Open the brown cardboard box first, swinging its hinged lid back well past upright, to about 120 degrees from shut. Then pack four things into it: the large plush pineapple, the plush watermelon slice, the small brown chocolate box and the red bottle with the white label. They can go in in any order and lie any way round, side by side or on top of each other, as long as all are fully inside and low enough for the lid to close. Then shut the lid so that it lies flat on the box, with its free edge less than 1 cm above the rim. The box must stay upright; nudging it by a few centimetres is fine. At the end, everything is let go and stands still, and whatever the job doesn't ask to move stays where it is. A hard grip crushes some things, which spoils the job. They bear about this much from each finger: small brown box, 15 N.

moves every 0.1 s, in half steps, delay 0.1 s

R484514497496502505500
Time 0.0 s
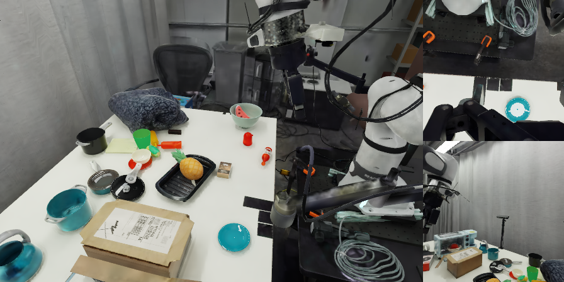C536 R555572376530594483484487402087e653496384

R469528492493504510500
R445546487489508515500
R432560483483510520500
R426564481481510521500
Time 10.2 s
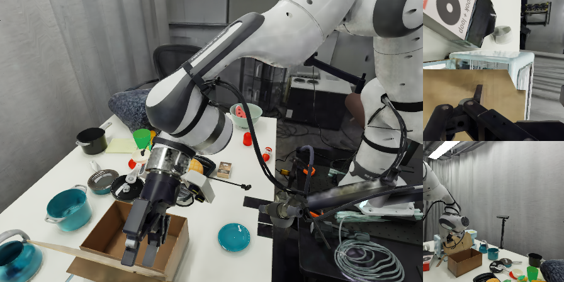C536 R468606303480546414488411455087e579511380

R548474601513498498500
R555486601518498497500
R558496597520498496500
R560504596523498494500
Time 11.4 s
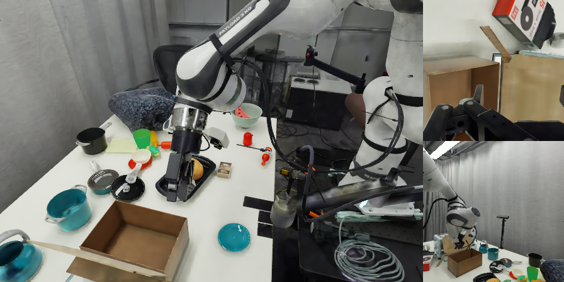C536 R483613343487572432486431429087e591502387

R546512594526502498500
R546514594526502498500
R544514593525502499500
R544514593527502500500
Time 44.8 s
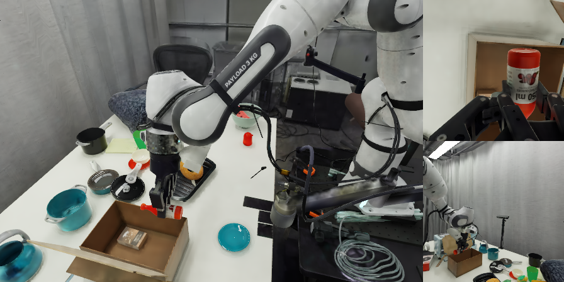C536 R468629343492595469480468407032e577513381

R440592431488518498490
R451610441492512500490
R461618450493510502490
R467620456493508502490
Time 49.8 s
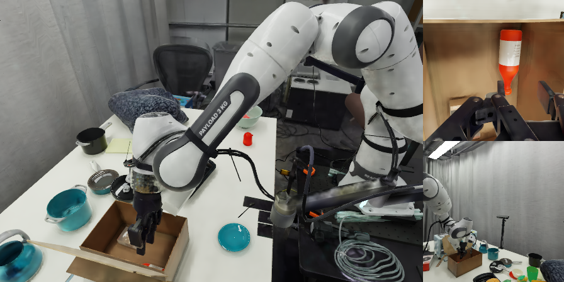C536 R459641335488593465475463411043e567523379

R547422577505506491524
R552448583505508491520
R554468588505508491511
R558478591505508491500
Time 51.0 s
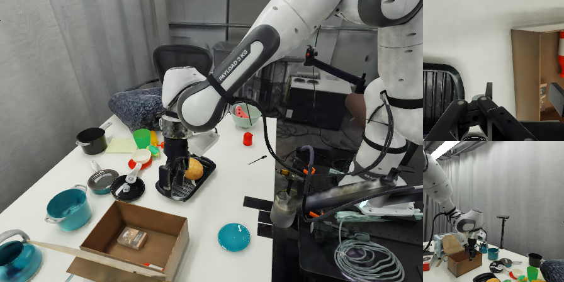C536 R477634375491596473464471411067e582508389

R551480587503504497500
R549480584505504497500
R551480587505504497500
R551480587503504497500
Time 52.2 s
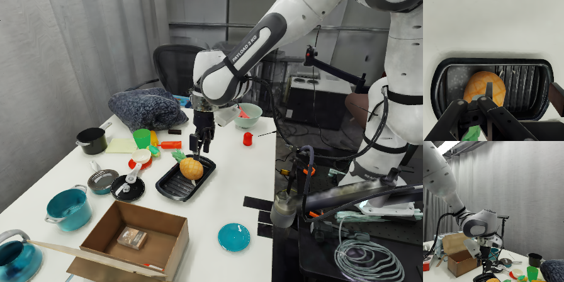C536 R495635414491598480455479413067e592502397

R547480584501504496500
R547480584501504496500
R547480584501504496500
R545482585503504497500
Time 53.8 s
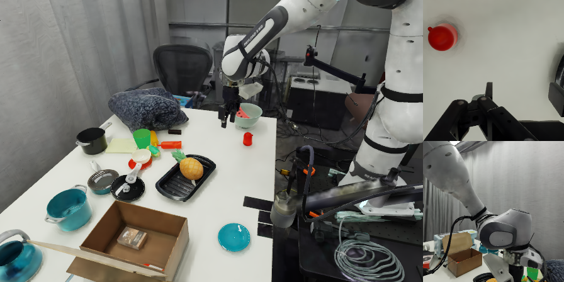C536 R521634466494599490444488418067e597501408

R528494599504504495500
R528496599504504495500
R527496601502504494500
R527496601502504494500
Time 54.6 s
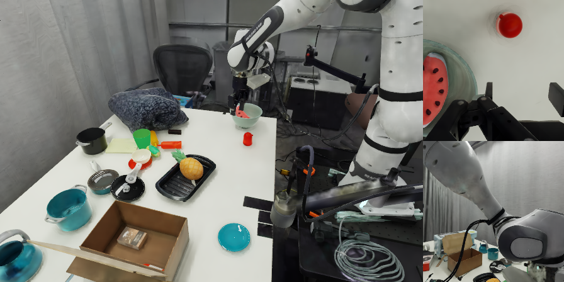C536 R533635493496600495438493422067e595505416

R529498603502504494500
R527500603502504494500
R527508603504504495500
R525516596502504494500
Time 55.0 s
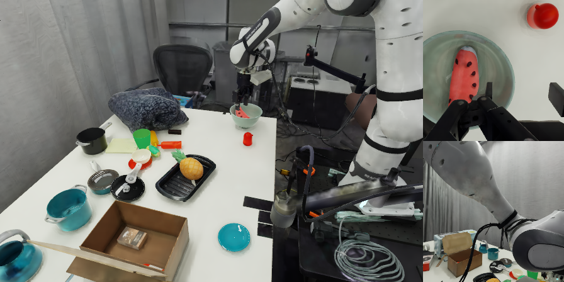C536 R541636507498600497435496424067e593508421

R519518588502504494500
R512518575
R506516563
R500514552501502498500
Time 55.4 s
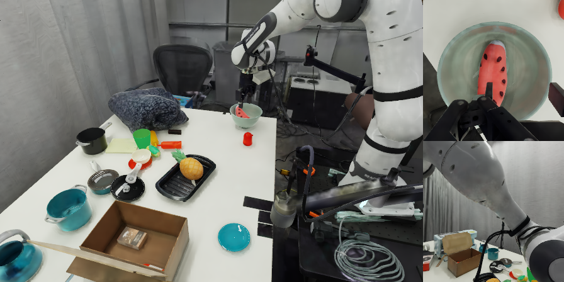C536 R545640516500600499434499425067e591512425

R497510543
R493506537
R491504535
R492504533
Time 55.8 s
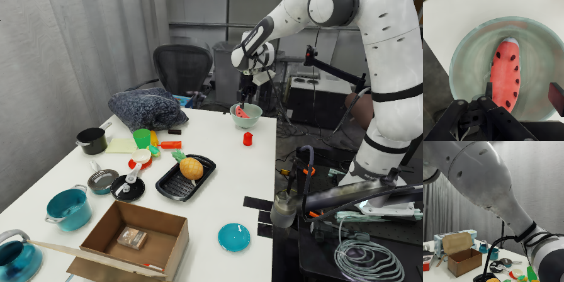C536 R546642519501600500434500425067e590514428

R492502531499502502500
R491502531
R491502529
R488500526
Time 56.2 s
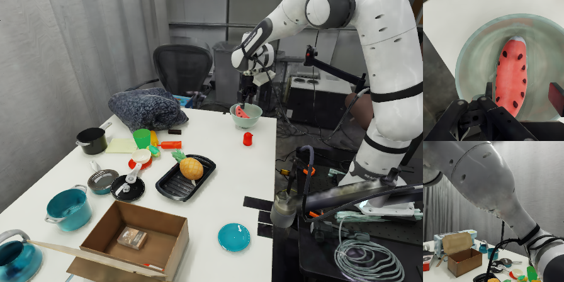C536 R547644521502600500433501426067e589516429

R487498523
R486494519
R484494518
R485492516
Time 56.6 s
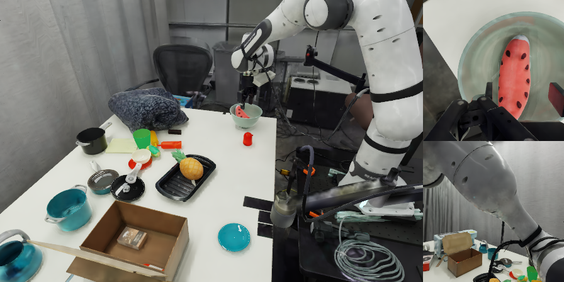C536 R547644522502600500433501426067e588516430

R485492516
R490494514
R493496508
R499500504
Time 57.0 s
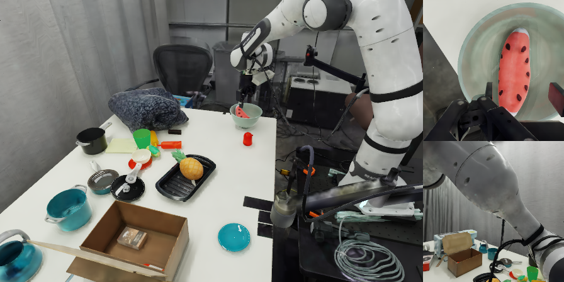C536 R546643524500600500433500426067e588517431

hold
hold
hold
hold
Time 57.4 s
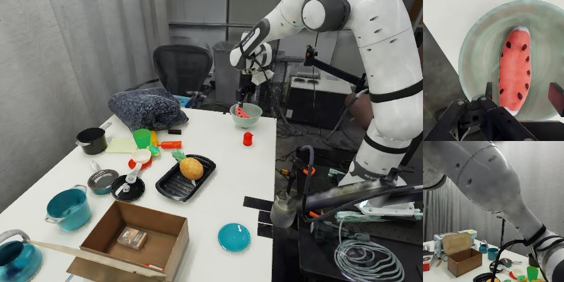C536 R546644524500600499433500426067e587518431

hold
R502518494500512500500
R502540492500522500500
R505568491500526500500
R506588494503526499500
R503592499504520499500
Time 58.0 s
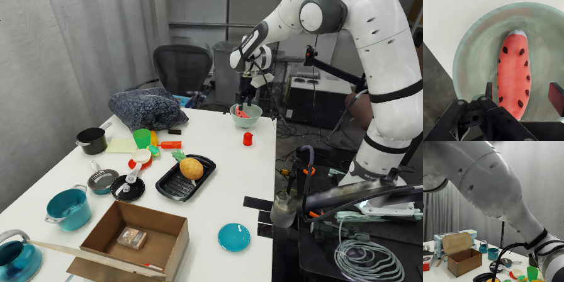C536 R546650523500600497427498432067e586521433

R499588502506514500500
R495566503506510500500
R492548506506508500500
R489524507508506502500
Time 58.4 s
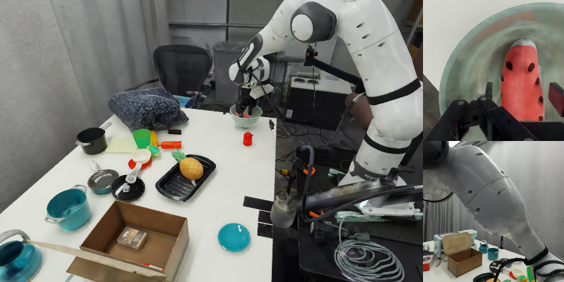C536 R548662522502600497425499434067e582526435

R487510509507506504500
R487504509507506504500
R489502507505506504500
R491502508505506504460
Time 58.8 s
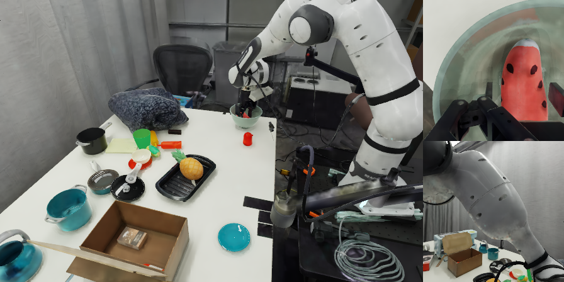C536 R547663522501600497425499434067e582527436

R492502506505506504460
R492502504504504501460
R496502501504502501460
R498500499502502501460
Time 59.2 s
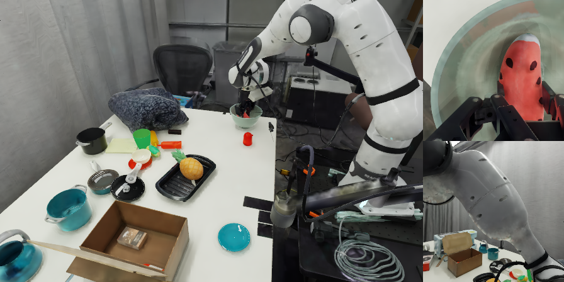C536 R546663523500600499423499436043e582527436

R503502499501500498460
R505502497501500498460
R505500497501500498460
R505500497
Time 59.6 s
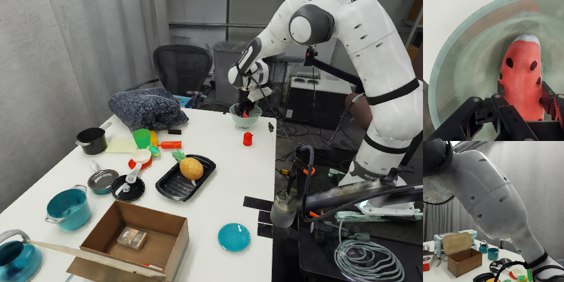C536 R546663523500600500423499436043e582527436

R505500497
R505500497
R505500497
R503456497
R503412497
R501370496
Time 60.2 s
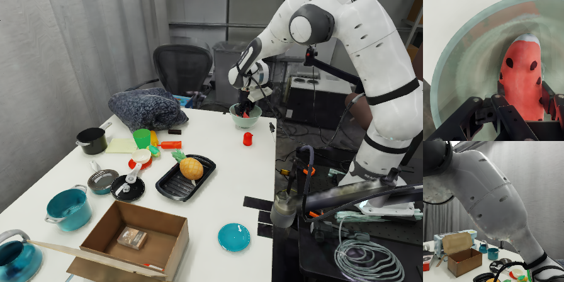C536 R546659525500600501423501436043e584524434

R503340490
R504354480
R506380475494500500490
R509426471494500500490
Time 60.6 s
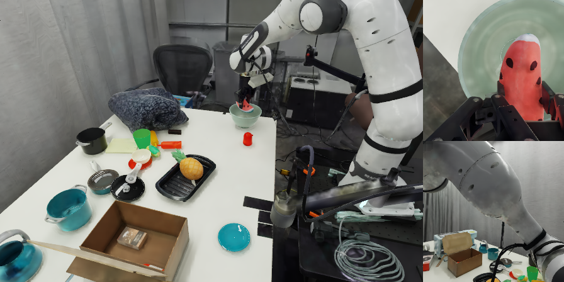C536 R545640526499600502423501436043e588517431

R510462474492500498490
R510484476493500496490
R508492480495500496490
R505490483
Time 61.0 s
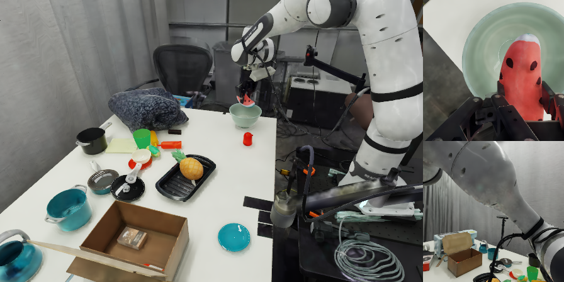C536 R546638525499600501423500436043e590515429

R504488487
R502486488
R500488492
R500490494
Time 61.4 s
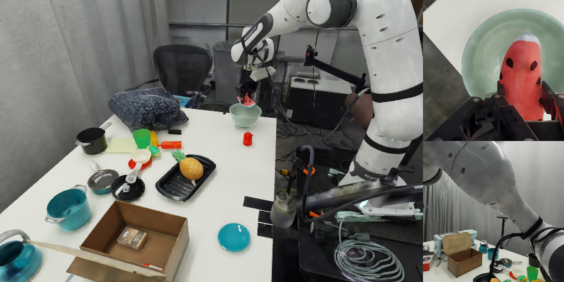C536 R546637523501600500423501436043e590514428

R501496498
hold
hold
hold
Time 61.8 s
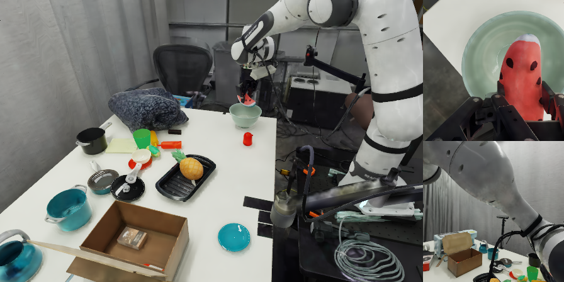C536 R546636523501600500423500436043e590514428

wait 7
R490488486499498502490
R479476473497496503490
R468464448495494503490
R457454428494492505490
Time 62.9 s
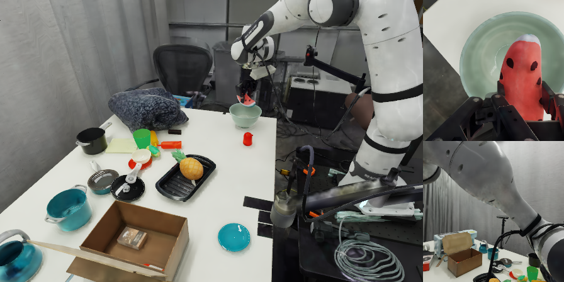C536 R544635521500600499424500435043e590513426

R456452417494492505490
R457460409493492502490
R460470406493492502490
R462480407494492500490
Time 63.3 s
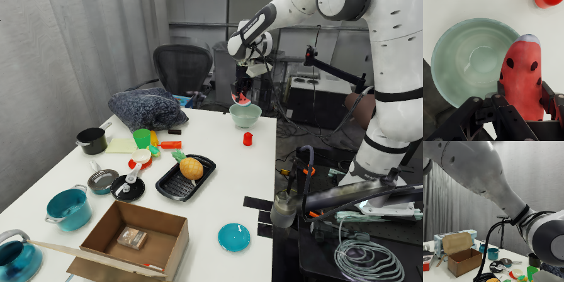C536 R536629509497600496427495432043e592509421

R464488407494492500490
R463492409496492501490
R465494412496492501490
R462494413496494501490
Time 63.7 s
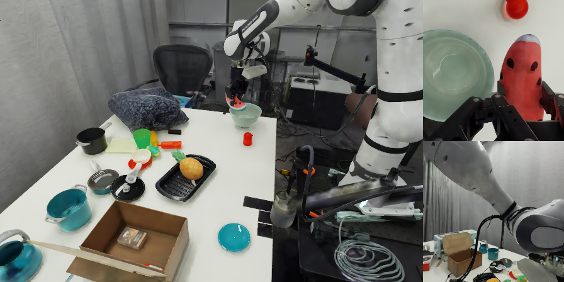C536 R528629494496600492431491429043e594506416

R461494415497494501490
R459494416497494501490
R458494418497494501490
R456494417499494504490
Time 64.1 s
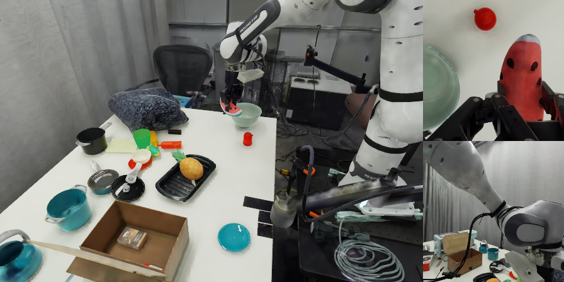C536 R522628483496599489433489427043e595504413

R456494419499494504490
R454494419498494506490
R451496420498494506490
R451496422498494506490
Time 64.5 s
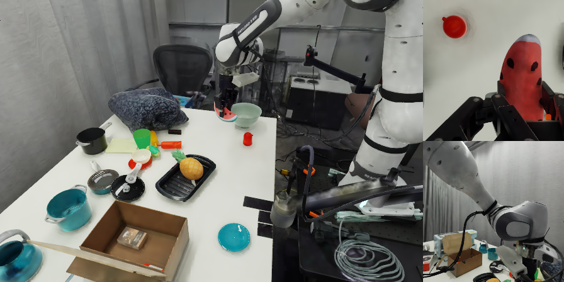C536 R514628468496599486437486423043e595503409

R449496421498494506490
R449498421498496508490
R449498421498496508490
R449498421498496508490
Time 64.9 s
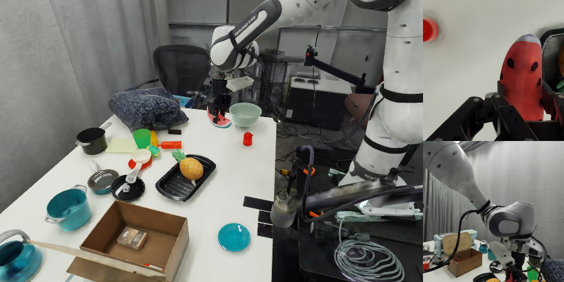C536 R507628455495598483441483421043e594502406

R447498421498496508490
R447496421498496508490
R447496421498496508490
R447498421498496506490
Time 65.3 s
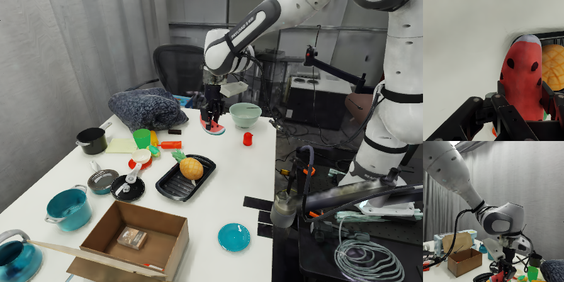C536 R500628442493598481444480419043e593502404

R446498423498496506490
R444498424498496508490
R440498425498496508490
R439498427496496507490
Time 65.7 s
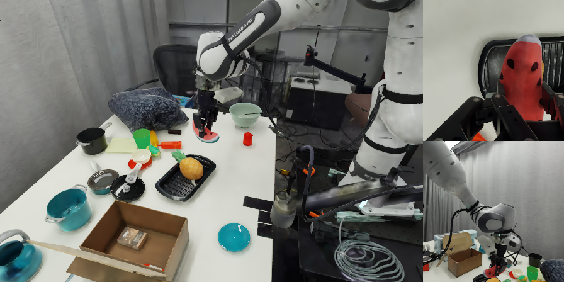C536 R495627431493597478447478418043e592502402

R435500425496496507490
R431500426496496505490
R430504428496496505490
R426508427496496505490
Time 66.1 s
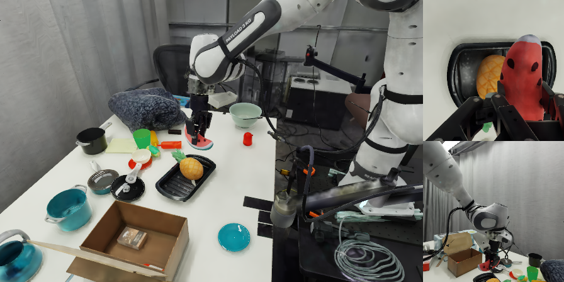C536 R487626416492597475452474416043e591503399

R426512427496496505490
R424512428496496505490
R424512426496496505490
R423512426496496507490
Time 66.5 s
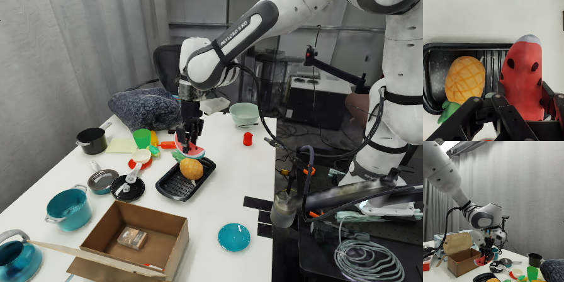C536 R481626406491596473455472415043e588504397

R423512426496496507490
R423512426496496507490
R421512423496496505490
R421512423494496505490
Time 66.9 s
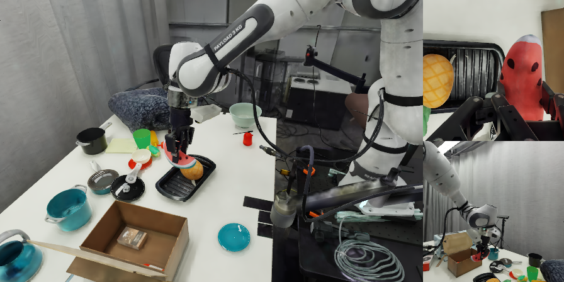C536 R474626393490595470459469414043e584507395

R420512421494496505490
R420512421494496505490
R422512421494496505490
R422512419494496505490
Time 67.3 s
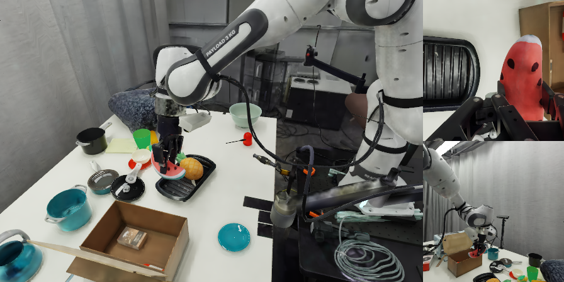C536 R466626381490594468463467413043e579510393

R422512419492496504490
R424512420492496504490
R424512420492496504490
R425512418492496504490
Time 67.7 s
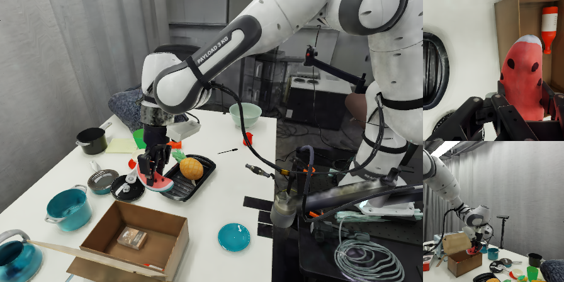C536 R458626369489593466467464413043e574514390

R425510416493496502490
R425512416493494502490
R426514414493494502490
R429516417493494502490
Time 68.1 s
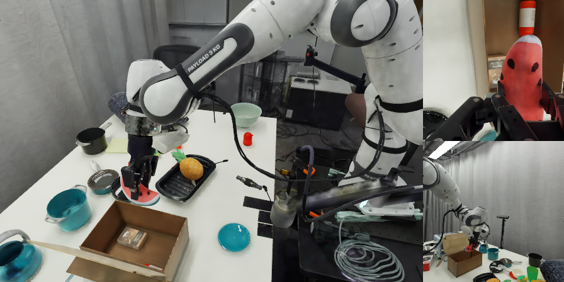C536 R450625354488592462471460413043e568521387

R431534424494494500490
R436550430494496498490
R445574447
R452592460
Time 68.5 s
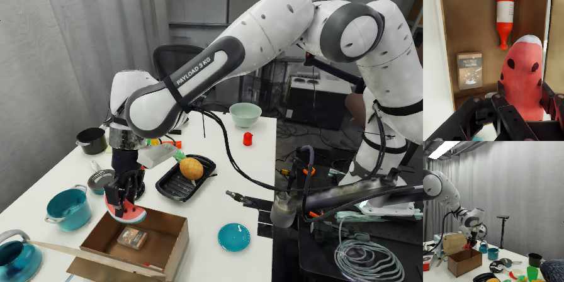C536 R444631343488591459474458413043e562529384

R457602470
R459604477
R459598483
R460588486
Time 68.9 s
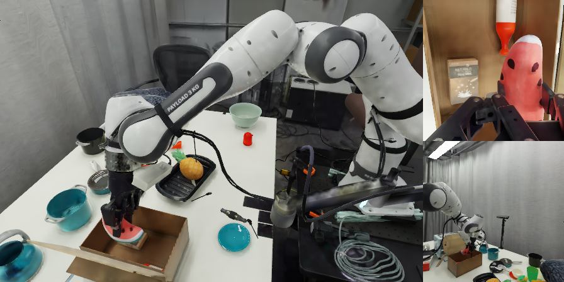C536 R442643340491591459473458413043e557537382

R464574489
R467554492500500506490
R468544494500500506490
R470538497500500506490
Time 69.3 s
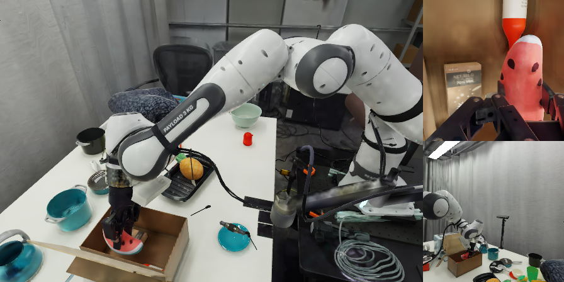C536 R441652339491591459473458414043e554544381

R471536497502500507490
R473536498503500505490
R475536499
R477530501
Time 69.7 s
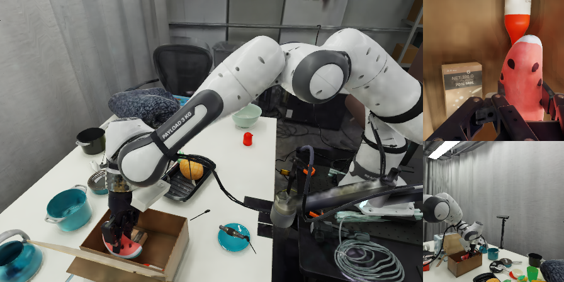C536 R440655338491591459472458414043e553546381

R477530501
R476530503503500505490
R477532501503498505490
R479528502502498507490
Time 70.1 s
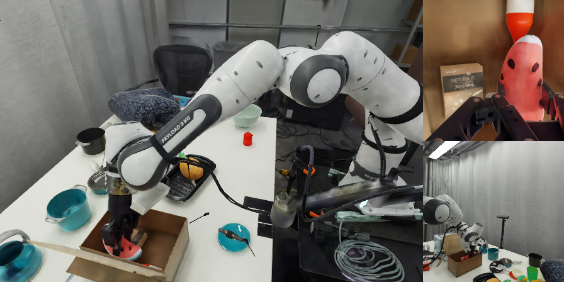C536 R440657338491591459472458414043e553548381

R479524502502498507490
R480518502502498507517
R480514502503498505517
R480514502503498505517
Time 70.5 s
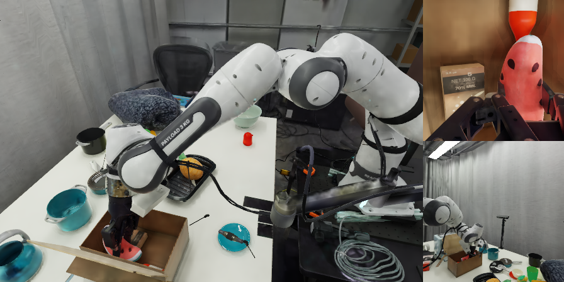C536 R439658338490591459472458414048e552549381

R482514503501498504511
R485516502
R489512501
R493508502
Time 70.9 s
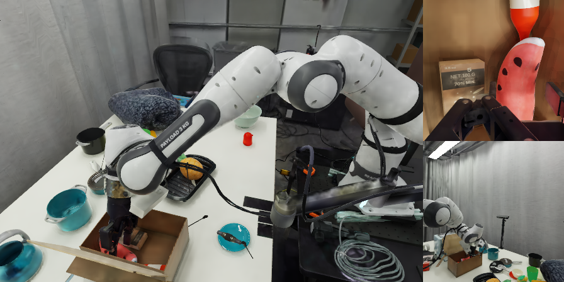C536 R437660338489591459474458413060e552551381

R496502501
R497496501
R499494502
R504496501
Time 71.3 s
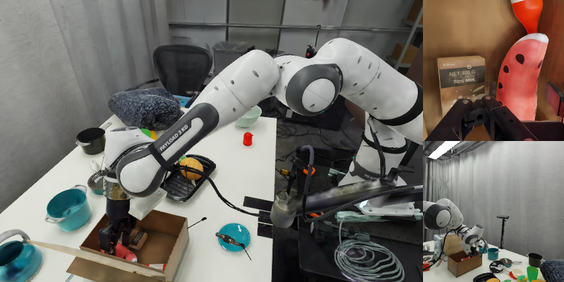C536 R436660338488591459474457413060e551552381

R506498502
R506498502
R506498502
R506500502
R506500502
R506500500
R506500500
R506500500
R506500502
R506500502
R506498502
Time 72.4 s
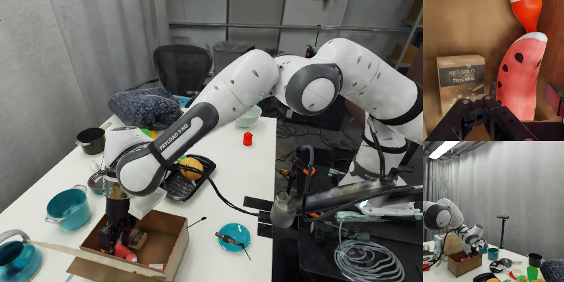C536 R437660338489590459474457413060e551552381

R504498501
R504496501
R502496501
R502496501
R509454513
R513414527
R521376534
